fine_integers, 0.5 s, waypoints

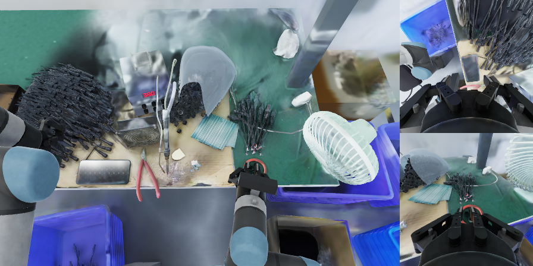R 359 -198 28, 79 -21 -57, -26 -97 0, 20. L 343 315 156, -4 -17 -98, 98 -17 -1, 85. Camera 142 -37 748, 42 0 -91, -1 -100 0
35882,-19780,2803,26587,-3532,13896,1954,34333,31481,15639,23164,19449,-2162,8485

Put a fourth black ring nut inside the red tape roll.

37352,-15664,5756,27700,-586,14401,2547,34329,31468,15626,23181,19430,-2162,8500
